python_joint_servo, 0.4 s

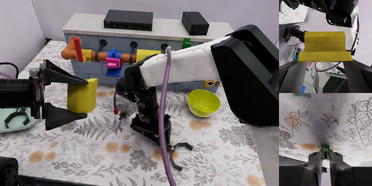R joints 53 126 90 -67 2 -9, 201 -55 14, -11 -20 -97, 89 -46 -1, 14. L joints 1 29 29 -32 61 -84, 142 141 242, 42 -87 -25, 45 -4 89, 69. Camera -113 2 519, 72 5 -69, 11 -99 4
right.servo_j([0.930, 2.198, 1.568, -1.166, 0.028, -0.166])
right.gripper.move(0.014)
left.servo_j([0.010, 0.512, 0.503, -0.550, 1.065, -1.464])
left.gripper.move(0.069)

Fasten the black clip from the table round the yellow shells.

right.servo_j([0.910, 1.870, 1.338, -1.057, -0.020, -0.204])
right.gripper.move(0.000)
left.gripper.move(0.029)
